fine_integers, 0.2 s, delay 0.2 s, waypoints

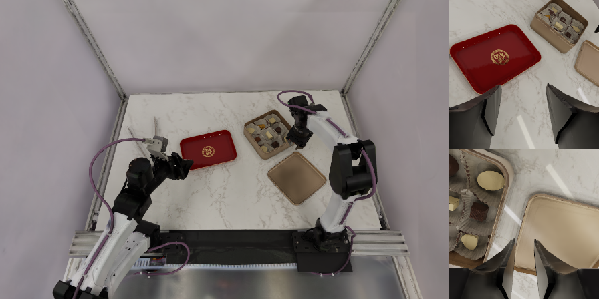R 370 -250 100, 28 -20 -94, -63 -77 -2, 22. L 243 182 217, 83 -48 -27, -39 -86 32, 55. Camera -164 13 974, 51 3 -86, 0 -100 -3
37013,-25016,10022,28218,-10151,5080,2242,24334,18221,21668,21630,-2000,14932,5493

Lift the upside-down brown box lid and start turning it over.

33717,-30046,7201,30503,3203,4284,2282,24018,12888,24415,17240,-2605,16019,6162
